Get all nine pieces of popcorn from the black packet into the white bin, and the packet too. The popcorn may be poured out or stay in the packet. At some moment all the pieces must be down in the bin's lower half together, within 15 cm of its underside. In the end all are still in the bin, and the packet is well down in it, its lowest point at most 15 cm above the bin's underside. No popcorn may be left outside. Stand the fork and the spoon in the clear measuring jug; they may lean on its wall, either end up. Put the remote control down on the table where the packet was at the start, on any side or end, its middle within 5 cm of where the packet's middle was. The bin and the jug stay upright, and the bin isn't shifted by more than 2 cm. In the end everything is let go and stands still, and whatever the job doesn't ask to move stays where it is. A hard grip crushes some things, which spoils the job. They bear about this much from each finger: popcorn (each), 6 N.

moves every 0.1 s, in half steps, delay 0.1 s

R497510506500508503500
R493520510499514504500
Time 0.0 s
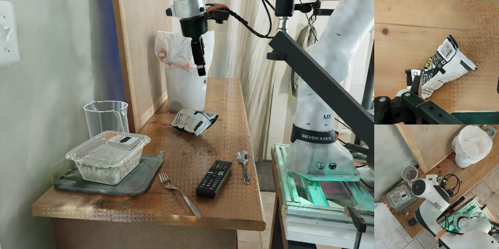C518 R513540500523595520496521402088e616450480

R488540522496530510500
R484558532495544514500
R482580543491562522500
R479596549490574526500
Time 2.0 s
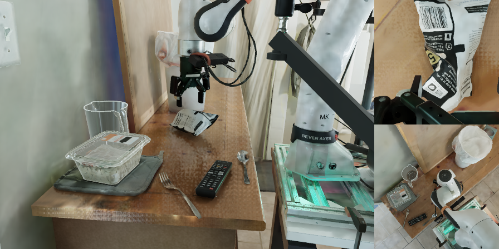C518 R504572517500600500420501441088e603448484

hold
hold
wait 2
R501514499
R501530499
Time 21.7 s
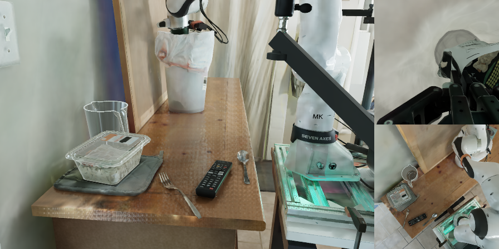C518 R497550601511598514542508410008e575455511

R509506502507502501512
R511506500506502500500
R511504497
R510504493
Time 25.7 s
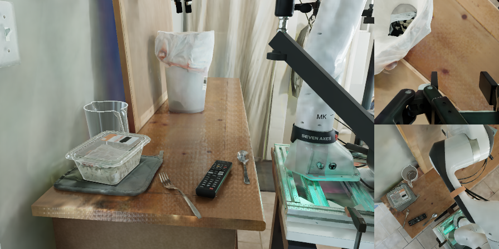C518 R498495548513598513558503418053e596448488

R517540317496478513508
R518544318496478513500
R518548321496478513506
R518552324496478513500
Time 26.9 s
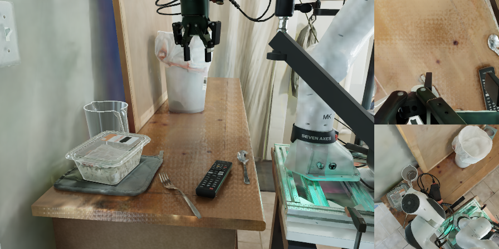C518 R509530471507599507582499442064e623452475

R519572344492478512500
R518572342491478510500
R515578342491478510500
R511584341489478509500
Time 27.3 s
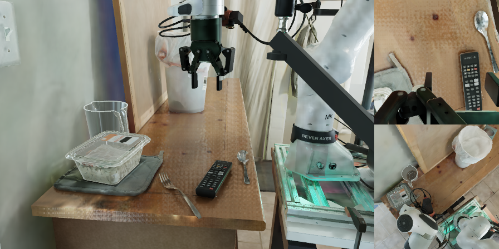C518 R514545449504600506588499452064e625453475

R506590358490480507500
R502594371490482505500
R496600393490486505500
R493606404489490503500
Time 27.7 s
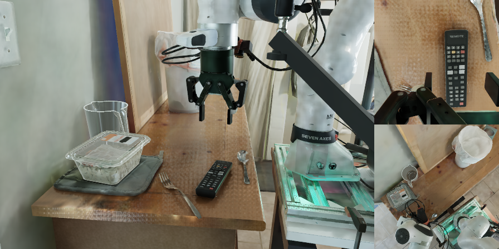C518 R518562431501600505592501461064e618451475

R488600424490492502500
R488590440490494502500
R481564455493496502500
R476542467494498503500
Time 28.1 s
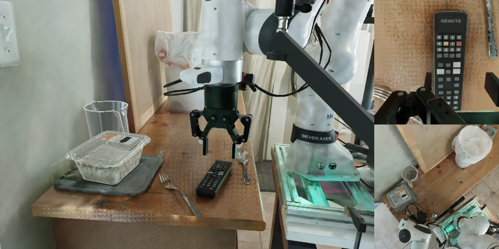C518 R520579423502600502594499465064e606449473

R472514471496498504500
R471494473496498507500
R471482476496498507500
R471476476496500507500
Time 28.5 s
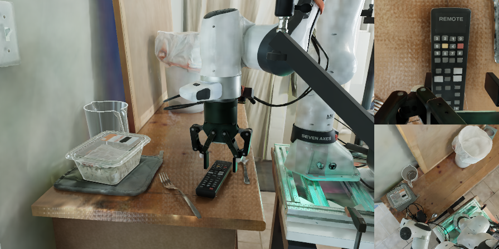C518 R520586422504600502594497465064e598449473

R472476477498500509500
R472476477498500509500
R475478480497498506500
R482482487
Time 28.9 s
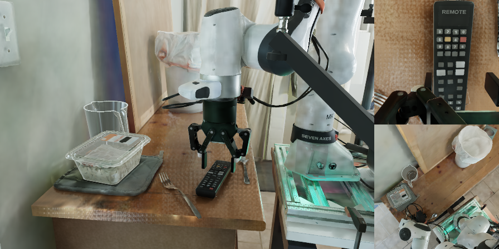C518 R519585421501600501594499465064e598449473

R488488495
R497494500
R502500504
R504500504
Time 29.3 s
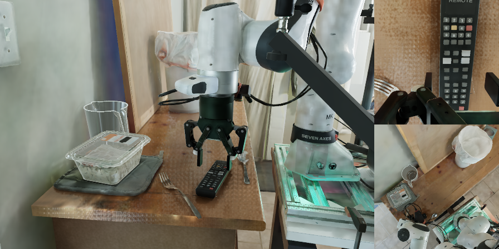C518 R516583419500600500594500465064e598449473

R504500504
R504500504
R504500504
hold
hold
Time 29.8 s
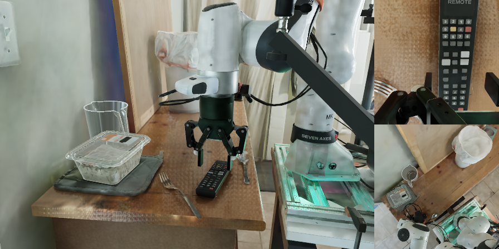C518 R517583419500600500594500465064e598449473

hold
hold
R503506511500500500505
R507514522500502500505
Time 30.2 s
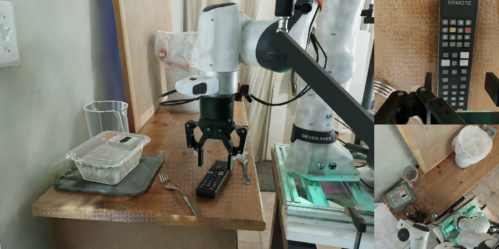C518 R517583419501600500594500466065e598449473

R507530525
R505544521
R501546514
R499548504
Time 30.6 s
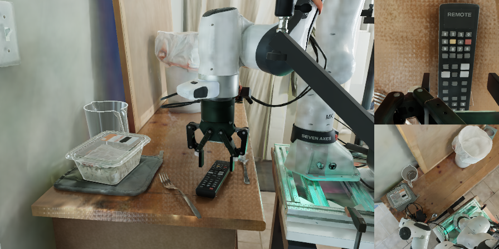C518 R518586423501600501594499465069e597449473

R498538496
R497528492
R497520489496504502460
R497516489497504503460
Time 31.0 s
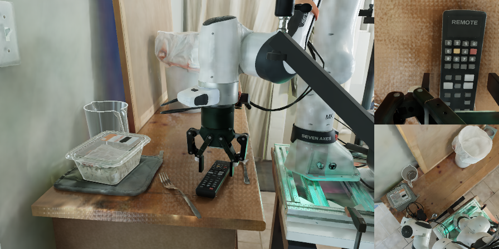C518 R518589424501600502594499467068e594449473

R497514489497504503460
R498514490497506503460
R500494492496504502460
R503472494497504500460
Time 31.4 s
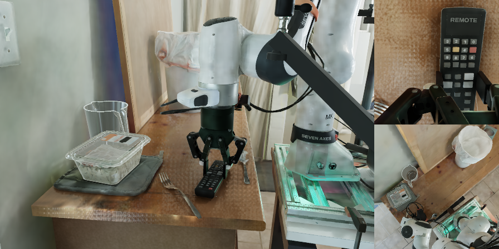C518 R517590423500600501594500466042e594449473

R502444504497504500460
R499414513497502500460
R497406538500502500490
R495408558
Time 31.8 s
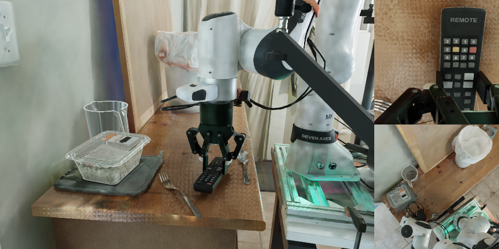C518 R517586425501600500593499463042e597449473

R494428595499504501490
R495446623497506500490
R496462652497510500490
R497470669497510500490
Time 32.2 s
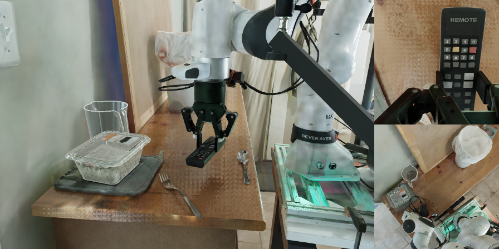C518 R513577439500600502591501459042e608449474

R494474674497510500490
R494476677497510500490
R492480677497510500490
R492484677497508500490
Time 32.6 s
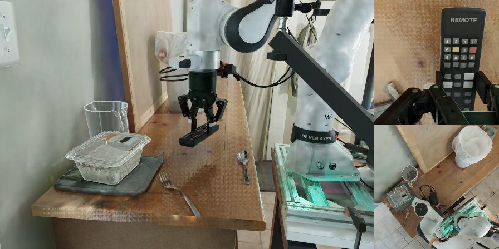C518 R510576465500600501587501452042e612449476

R490488673497508500490
R488494669497508500490
R488500652499508499490
R482504638497506500490
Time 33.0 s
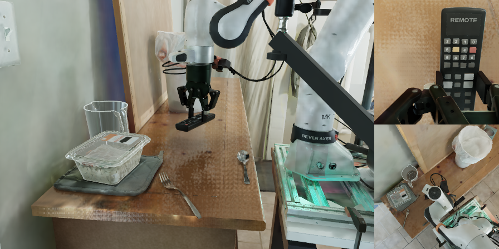C518 R509575490500600501584501446042e612449478

R476512609
R475520586496502499490
R477540560
R479556546
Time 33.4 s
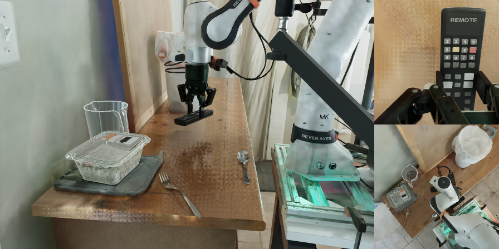C518 R508578510500600501581501441042e604448481

R483562528
R487562518
R488550510
R489540509
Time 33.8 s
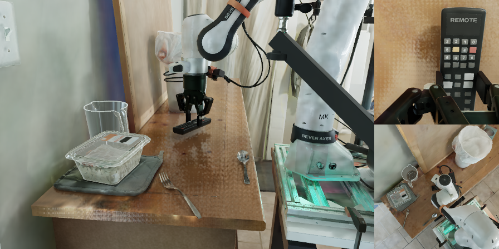C518 R507587513501600501580500440042e595448486

R492522509
R493508510
R496504510499496501521
R496506510499496501521
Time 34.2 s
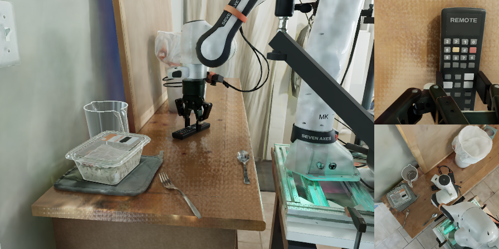C518 R506590513501600500580500441042e591448488

R496506510499496501521
R499504507500498500514
R497500503500498500506
R496496499
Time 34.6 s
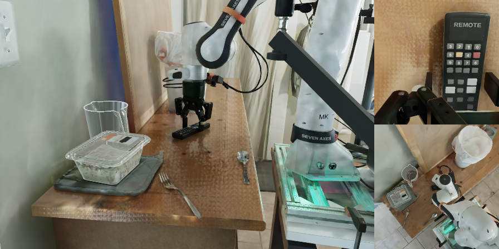C518 R506591515500600500581500441063e590448488

R496494499
R497496497
R500498497
R501498496
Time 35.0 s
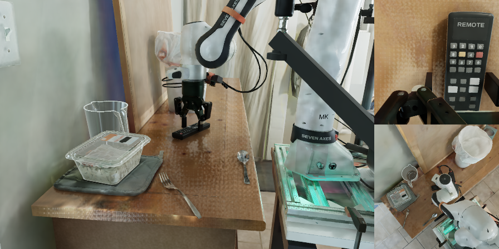C518 R506591515500600500581500442063e590448489

hold
hold
hold
hold
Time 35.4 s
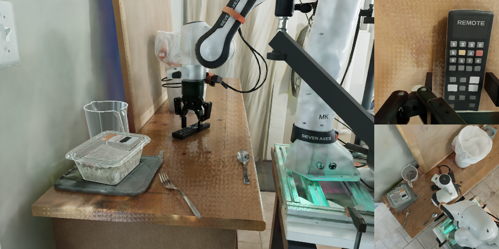C518 R505591514500600500582500442063e590448488

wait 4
R503478500
R503458500
R501422493
R499394486499498501500
R497390465497492503500
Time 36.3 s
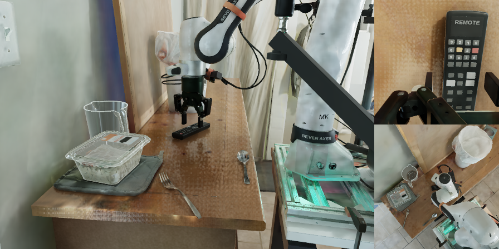C518 R506586514501600500582499442063e594448487

R496398445493488505500
R495424408489478503493
R494448380483470504493
R488468350480462504490
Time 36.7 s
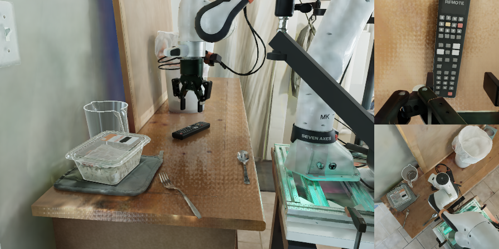C518 R505572506501600498586498448059e605448483

R485480331479456502500
R483486321479452502492
R481486317477450501500
R480490315476450502492
